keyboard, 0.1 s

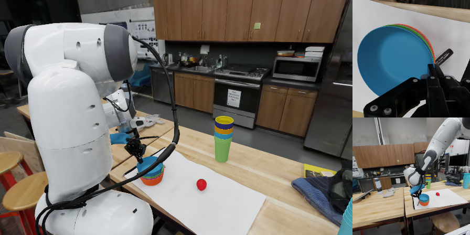R -195 561 712, 23 96 -15, -82 28 50, 4. Camera 647, -2 43 90, 100 4 0

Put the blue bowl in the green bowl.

> z16
